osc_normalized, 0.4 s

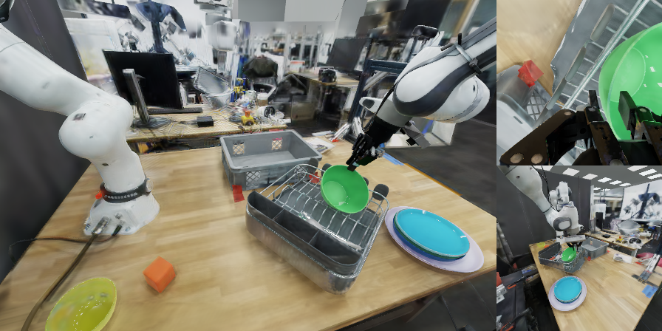R 620 96 188, 19 21 -96, -86 51 -5, 26. Camera 187 577 536, 80 -24 -55, -27 -96 2

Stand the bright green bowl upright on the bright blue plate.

[0.016, 0.015, -0.070, 0.000, 0.000, 0.000, 0.40]
